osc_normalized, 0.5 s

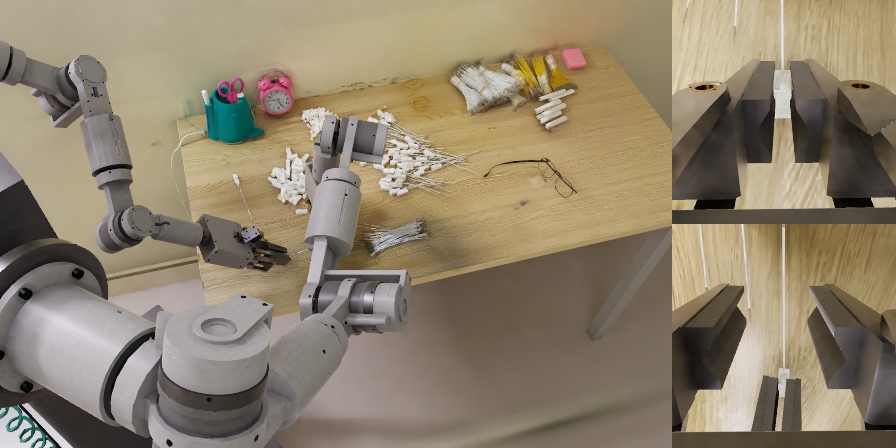R 485 -48 80, 6 14 -99, -34 -93 -15, 33. L 402 -13 34, 66 -24 -71, -34 -94 0, 7. Camera -33 -652 1188, 40 43 -81, 73 -68 0

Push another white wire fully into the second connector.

[0.251, -0.087, 0.266, 0.000, -0.004, -0.002, 0.08, 0.000, 0.000, 0.000, 0.000, 0.000, 0.000, 1.00]
